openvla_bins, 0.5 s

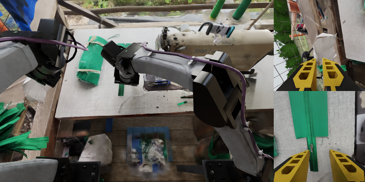R -48 -47 641, -9 18 98, 99 12 7, 43. L -338 -53 473, -71 13 70, 64 53 56, 9. Camera 566, 0 -47 -88

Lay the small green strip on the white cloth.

145 150 86 156 136 126 122 131 131 130 127 129 129 0
